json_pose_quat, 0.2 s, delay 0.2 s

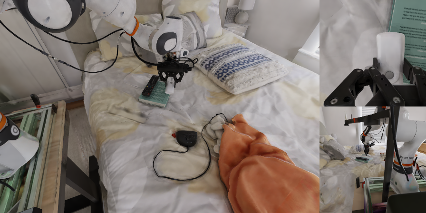R 699 188 75, 1 -2 -100, -86 50 -2, 47. Camera 398 -432 590, 25 66 -71, 93 -36 -1
{"arm": {"position": [0.699, 0.188, 0.075], "rotation": [0.004, 0.497, -0.867, 0.012], "gripper": 0.047}}

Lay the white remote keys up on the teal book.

{"arm": {"position": [0.670, 0.216, 0.059], "rotation": [0.010, 0.446, -0.895, 0.015], "gripper": 0.007}}
